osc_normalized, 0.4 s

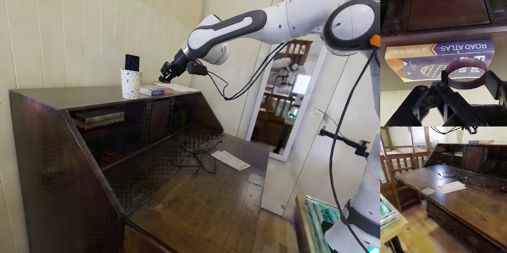R 811 -210 334, 64 -12 -76, 19 98 1, 55. Camera 366 587 421, 31 -90 -32, -91 -38 17

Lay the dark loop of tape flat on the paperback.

[0.258, -0.136, -0.068, -0.006, -0.015, -0.026, 0.66]
